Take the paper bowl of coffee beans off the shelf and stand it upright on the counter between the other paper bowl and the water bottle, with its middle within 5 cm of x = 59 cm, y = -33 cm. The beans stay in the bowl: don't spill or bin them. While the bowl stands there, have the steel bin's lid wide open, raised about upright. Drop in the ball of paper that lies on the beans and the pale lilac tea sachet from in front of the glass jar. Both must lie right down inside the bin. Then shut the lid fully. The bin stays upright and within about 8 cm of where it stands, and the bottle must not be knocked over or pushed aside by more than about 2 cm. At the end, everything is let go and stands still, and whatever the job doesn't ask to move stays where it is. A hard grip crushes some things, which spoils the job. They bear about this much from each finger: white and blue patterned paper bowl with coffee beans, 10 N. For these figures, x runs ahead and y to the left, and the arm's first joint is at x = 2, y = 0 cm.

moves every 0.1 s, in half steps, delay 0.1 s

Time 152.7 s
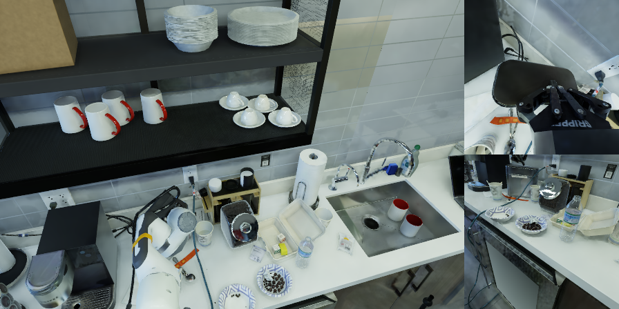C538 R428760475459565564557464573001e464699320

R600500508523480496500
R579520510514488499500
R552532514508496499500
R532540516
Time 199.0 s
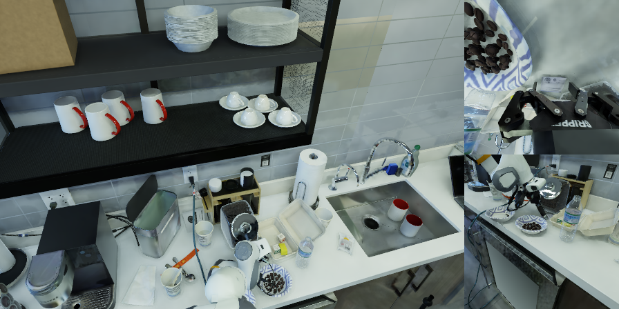C538 R529818460523584549409500542081e491705336

R503506507
hold
hold
R499496496
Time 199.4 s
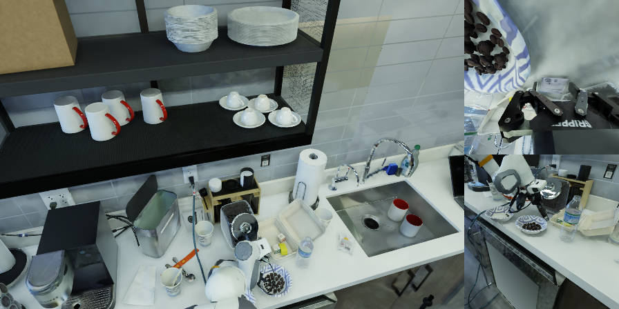C538 R530819461523584550409500542081e491707337

R499498496
R499498496
R499498496
R499498496
R499498496
R499498496
R499498496
R499498496500500500460
R499498496498500500460
R499498496500500500460
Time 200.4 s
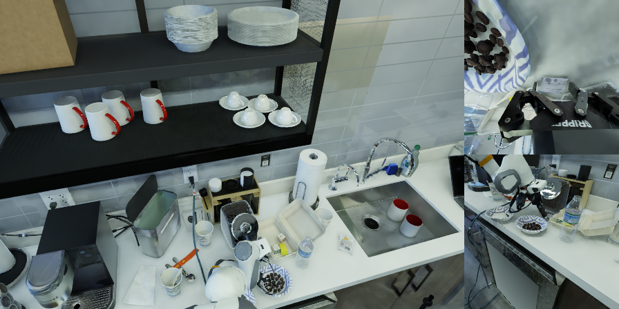C538 R530819461523583550409500542073e491707337

R499504492498500502460
R499508492498500502460
R499506492498500502460
R499506492498500502460
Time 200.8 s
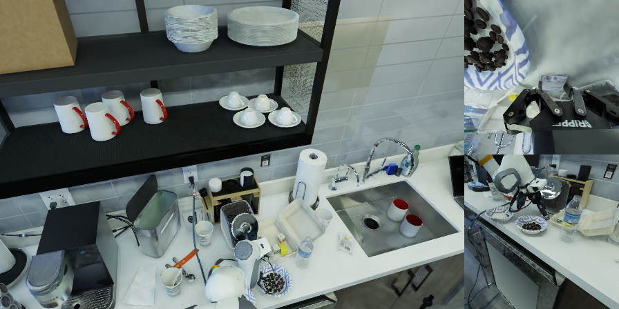C538 R530818462523583550409500542059e491706337

R499506492
R499506492
R499506492
R499506492
R499506492
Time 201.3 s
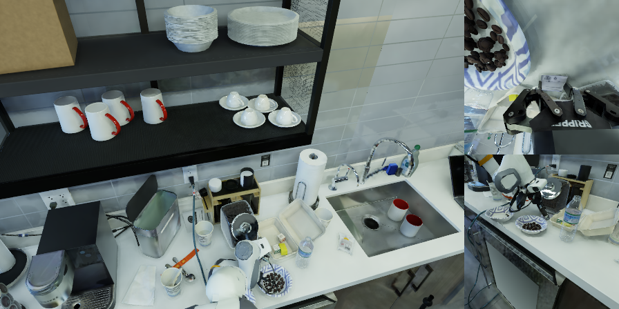C538 R530818461523583550409500542059e491706337

R499506494
R499506496
R499506496
R498506498
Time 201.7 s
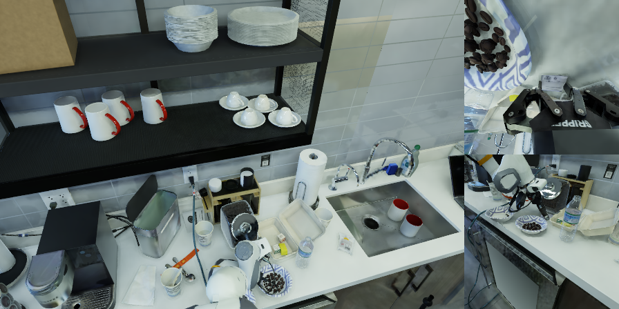C538 R530818461523584550409499542059e491706336

R498506498
R498506498
R498506498
R498506498
R498506498
R498506498
R498506498
R498506498
R497504493
R496502491
R491496482
R487490473
R480474462
R474458453
